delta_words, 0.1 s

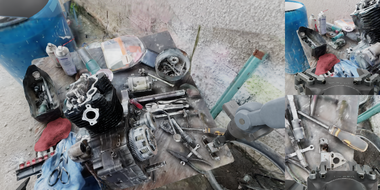R 334 857 241, -1 100 -1, 93 1 37, 53. L -398 666 95, 18 59 79, 98 -2 -20, 103. Camera 901, 0 87 49, 100 0 0

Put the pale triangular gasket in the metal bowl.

R down 2 away 1 tipaway 0 close 1
